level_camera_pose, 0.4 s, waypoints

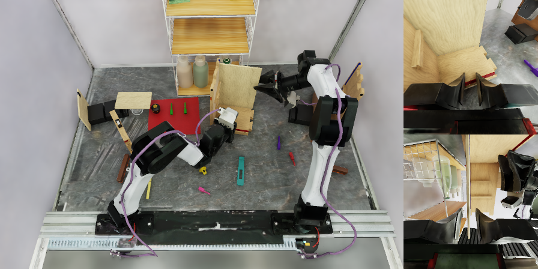R 194 787 668, -82 55 17, -20 1 -98, 35. L 99 919 575, 52 19 83, 85 -2 -52, 26. Camera 955, -2 87 50, 100 3 0
R549697417418555517480501402035 L525730394552519583585498448026

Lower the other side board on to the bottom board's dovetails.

R553694415419556516481500402036 L524732393550522583586499448026
